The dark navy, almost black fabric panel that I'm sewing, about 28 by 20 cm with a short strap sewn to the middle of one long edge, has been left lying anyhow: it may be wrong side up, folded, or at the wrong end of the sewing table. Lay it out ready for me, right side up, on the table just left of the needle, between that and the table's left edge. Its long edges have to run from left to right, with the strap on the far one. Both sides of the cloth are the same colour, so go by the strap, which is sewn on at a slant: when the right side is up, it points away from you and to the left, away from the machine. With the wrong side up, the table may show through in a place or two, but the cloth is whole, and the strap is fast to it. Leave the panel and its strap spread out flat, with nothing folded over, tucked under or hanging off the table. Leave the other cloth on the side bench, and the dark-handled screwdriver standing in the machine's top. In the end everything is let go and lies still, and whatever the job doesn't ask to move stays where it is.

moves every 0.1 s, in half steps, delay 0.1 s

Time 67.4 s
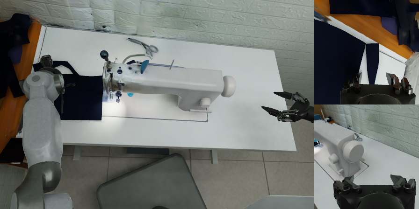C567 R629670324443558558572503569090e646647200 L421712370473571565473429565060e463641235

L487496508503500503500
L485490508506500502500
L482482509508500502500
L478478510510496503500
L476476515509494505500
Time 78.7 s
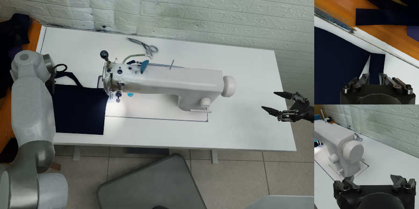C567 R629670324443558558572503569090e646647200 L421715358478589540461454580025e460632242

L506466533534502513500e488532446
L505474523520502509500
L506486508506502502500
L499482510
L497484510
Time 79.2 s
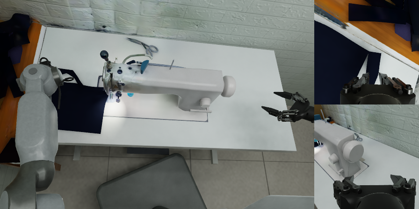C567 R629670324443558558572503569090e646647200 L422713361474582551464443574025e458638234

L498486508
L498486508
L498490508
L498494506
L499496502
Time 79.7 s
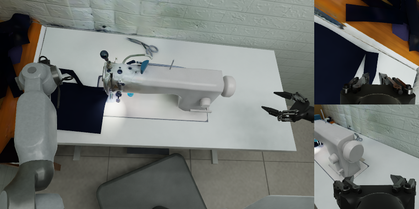C567 R629670324443558558572503569090e646647200 L422711362474581552465442573026e458637234

hold
hold
hold
hold
L511502499497514503500
L521504499492528506500
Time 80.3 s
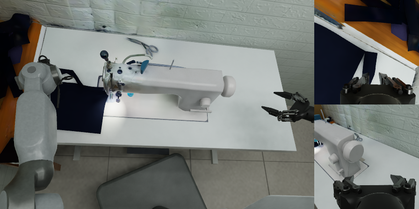C567 R629670324443558558572503569090e646647200 L423711362476581553468442575026e458637235

L523504499489534507500
L521502501489534507500
L520504498489532507500
L520504498489532507500
L520504498489534507500
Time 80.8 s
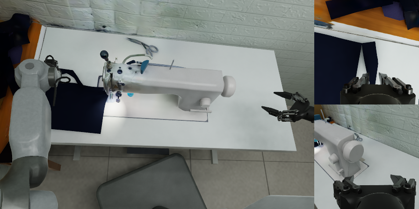C567 R629670324443558558572503569090e646647200 L430712362488585551497448585026e455633237

L520504498489534507500
L521504499489532507500
L523504501490534505500
L512502502493520502500
L506502500494514504500
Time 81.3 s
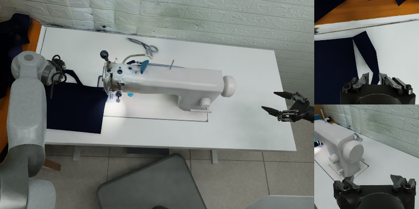C567 R629670324443558558572503569090e646647200 L435713362497589546523456587026e455627242

L515504499492520504500
L518500502494522504500
L512498502494520504500
L513504500492520504500
L514502502494520504500
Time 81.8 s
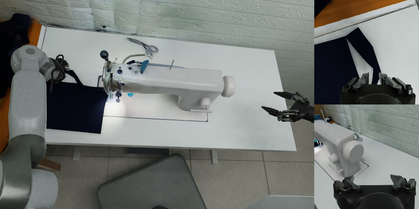C567 R629670324443558558572503569090e646647200 L439714362503591541540462583026e456624247

L508500501497514503500
L501502498497506501500
Le496488505
Le495490503
L496498501
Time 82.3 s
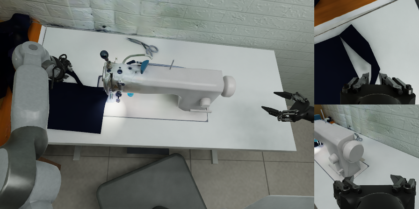C567 R629670324443558558572503569090e646647200 L441714362505592539546464581026e457621250

L494498500
hold
hold
hold
hold
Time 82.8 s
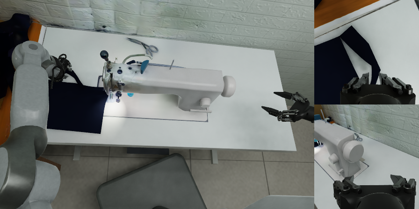C567 R629670324443558558572503569090e646647200 L440714362504592539546464581026e457621250

hold
hold
L501506503
L505512504
L508516502
L507516504
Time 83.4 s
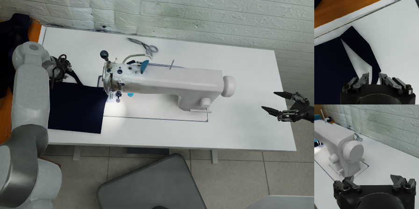C567 R629670324443558558572503569090e646647200 L440715362504592539546464581026e458620252

L504512501
L505512497498500499492
L505514497498500499492
L505516497499500502488e502492507
L508516496497500501492e502492507
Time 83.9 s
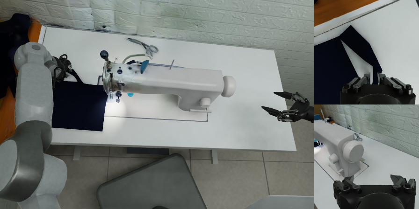C567 R629670324443558558572503569090e646647200 L440716364504591540544462581016e460619254

L504516493497504501484
L504512493498502499488
L504510493498500499495
L506506496
L506506496
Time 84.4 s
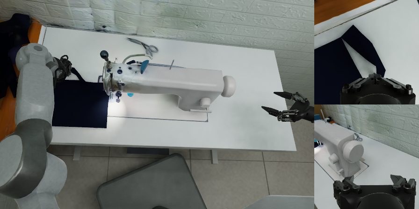C567 R629670324443558558572503569090e646647200 L440718364503592539545463581000e460618254

L504506495
L503506497
L503504497
L501504496
L501504496
L501504496
L501504498
L501504498
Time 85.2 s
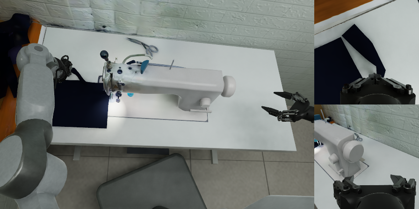C567 R629670324443558558572503569090e646647200 L441718364504592539545463581000e460619254

L501504498
hold
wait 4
L503492499501498503514
L504484501503494503514
L506482506506492502527
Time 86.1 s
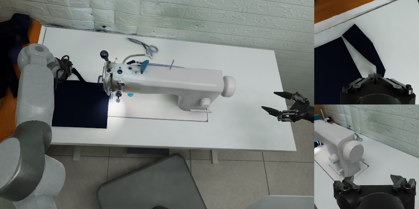C567 R629670324443558558572503569090e646647200 L441717363502592540544463582009e458620252

L506484508506490502520
L503484509506490502527
L501484509505490504519
L500488506503494503511
L501492504e492490499
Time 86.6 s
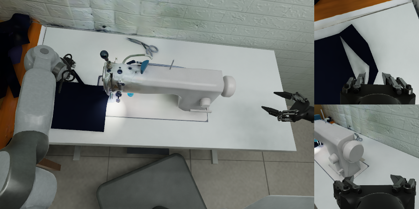C567 R629670324443558558572503569090e646647200 L442715364497590543538461584043e455622248

L496492505e493488502
L494492504
L496492505
L496492505
L498494506
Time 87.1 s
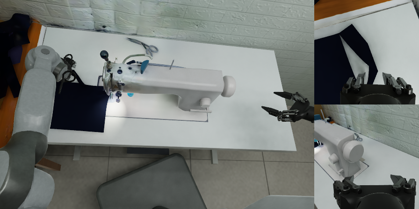C567 R629670324443558558572503569090e646647200 L442715364497590543538461584043e454621247

L499494504
L499496504
hold
hold
hold
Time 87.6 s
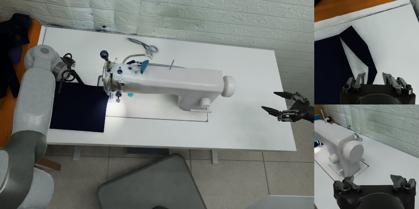C567 R629670324443558558572503569090e646647200 L442714365496590544538461584043e455620249

hold
L504500499496512507495
L507498498489522513495
L509498499489524515491
L505500497488522517494
L502504494490522518492
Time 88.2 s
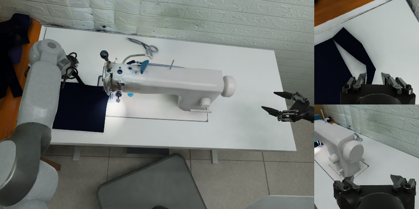C567 R629670324443558558572503569090e646647200 L444714364493593537555472579035e457618252

L503502497491522520495
L503504497491522520493
L509504497492524518495
L507504498492524518493e505478516
L503504497491524520495e505478516
